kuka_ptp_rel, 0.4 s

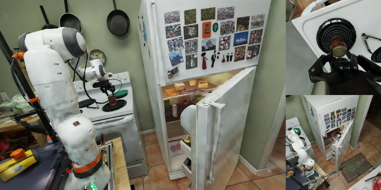R joints 31 1 45 -124 -8 139 21, 151 577 115, 11 20 -97, -87 50 0, 58. Camera 200 -450 439, 23 90 -36, 94 -31 -16

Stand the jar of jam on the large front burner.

PTP_REL {A1 -1.03, A2 0.05, A3 1.00, A4 0.02, A5 0.02, A6 -0.02, A7 0.28}
GRIP(17.7)
